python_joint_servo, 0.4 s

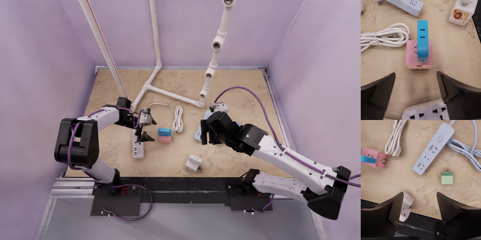R joints 51 61 54 -47 19 35, 194 -121 165, 60 22 -77, 20 -97 -13, 69. L joints -6 95 50 -40 63 85, 258 140 70, -6 -89 -45, -100 7 0, 87. Camera -108 10 855, 48 0 -88, 0 -100 0
right.servo_j([0.883, 1.065, 0.940, -0.812, 0.330, 0.618])
right.gripper.move(0.069)
left.servo_j([-0.102, 1.652, 0.880, -0.704, 1.108, 1.479])
left.gripper.move(0.087)

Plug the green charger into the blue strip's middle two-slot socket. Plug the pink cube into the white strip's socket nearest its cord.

right.servo_j([0.827, 0.809, 0.574, -0.556, 0.391, 0.452])
right.gripper.move(0.065)
left.gripper.move(0.088)
